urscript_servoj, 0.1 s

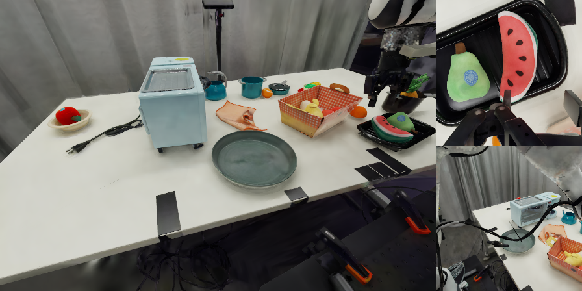R joints -19 21 -18 -115 1 124 -18, 429 -337 109, -22 4 -97, 33 94 -4, 62. Camera 133 389 387, 73 -30 -62, -40 -92 -3
servoj([-0.3275, 0.3604, -0.3165, -2.0142, 0.0220, 2.1609, -0.3206])
rq_move(78)

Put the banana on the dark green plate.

servoj([-0.2552, 0.2674, -0.3003, -2.0909, -0.0255, 2.1915, -0.2277])
rq_move(65)
